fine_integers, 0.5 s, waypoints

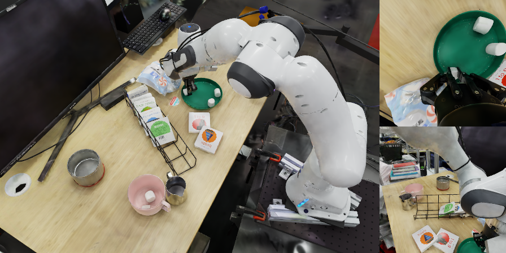R 564 -292 18, 1 -2 -100, -67 74 -2, 23. Camera 234 560 1030, 21 -54 -82, -93 -36 1
56406,-29194,1761,-11333,29236,-374,2259

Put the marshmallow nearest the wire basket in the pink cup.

53898,-28476,7823,-11369,29397,234,2200
